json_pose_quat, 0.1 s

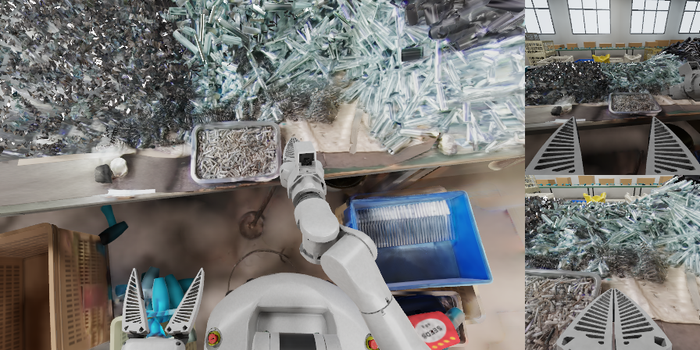R 689 18 44, 81 10 -58, 12 -99 0, 0. L 340 274 185, 93 4 -36, 4 -100 -1, 119. Camera 360 75 796, 30 3 -95, 3 -100 -2
{"right": {"position": [0.689, 0.018, 0.044], "rotation": [0.028, -0.887, -0.052, -0.457], "gripper": 0.000}, "left": {"position": [0.340, 0.274, 0.185], "rotation": [0.014, -0.826, -0.012, -0.563], "gripper": 0.119}}

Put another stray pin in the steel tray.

{"right": {"position": [0.676, 0.047, 0.045], "rotation": [0.036, -0.887, -0.068, -0.456]}}
